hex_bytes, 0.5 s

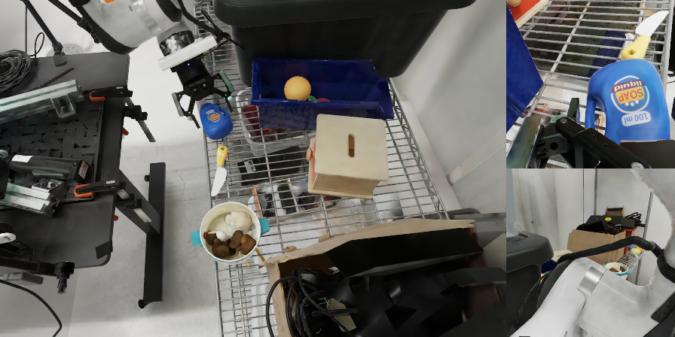R -99 687 484, 43 57 -70, -89 14 -43, 88. Camera 713, -1 89 45, 100 1 0

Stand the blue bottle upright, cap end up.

80080180780080080000E
